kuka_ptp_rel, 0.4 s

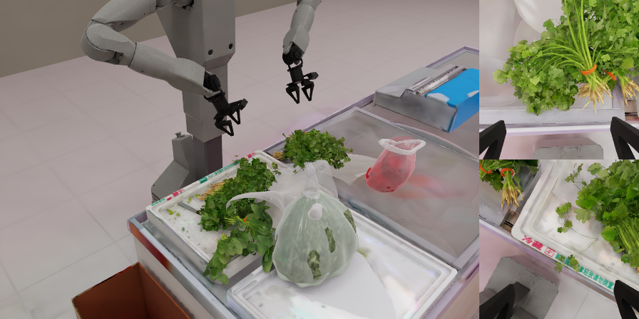R joints -71 -66 111 121 -96 -25 -29, 441 -185 202, 37 30 -88, 49 -86 -8, 89. L joints 47 69 -88 -122 105 5 -45, 461 225 202, 57 -15 -81, 0 -98 18, 89. Torso joints -37. Base. Camera 1588 -1182 1082, -62 55 -56, 67 75 0

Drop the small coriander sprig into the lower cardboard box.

L: GRIP(89.3)
SET_base({forward 17.2, left 8.0, turn_left -0.05})
